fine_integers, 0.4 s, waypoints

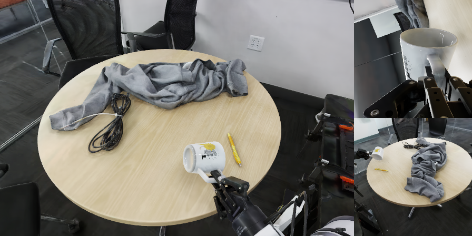R 458 270 80, 80 -59 -6, 15 29 -94, 16. Camera 410 588 604, 31 -63 -71, -90 -44 0
45810,26985,7978,-5451,17526,-13951,1567

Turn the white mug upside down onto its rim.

45347,26295,9197,3297,16259,-7042,15
